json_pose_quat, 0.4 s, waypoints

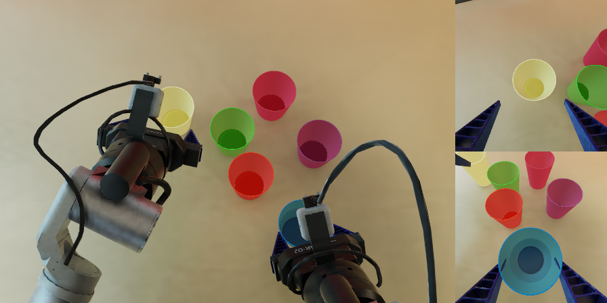R 322 -152 107, 67 14 -73, 20 -98 0, 71. L 511 63 104, 66 -20 -72, -29 -96 0, 96. Camera 182 -23 1032, 29 -2 -96, -7 -100 0
{"right": {"position": [0.322, -0.152, 0.107], "rotation": [0.037, -0.927, -0.092, -0.363], "gripper": 0.071}, "left": {"position": [0.511, 0.063, 0.104], "rotation": [0.053, 0.918, -0.139, 0.368], "gripper": 0.096}}

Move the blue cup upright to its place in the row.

{"right": {"position": [0.412, -0.168, 0.159], "rotation": [0.019, -0.926, -0.050, -0.373], "gripper": 0.030}, "left": {"position": [0.511, 0.062, 0.104], "rotation": [0.055, 0.918, -0.139, 0.367], "gripper": 0.094}}
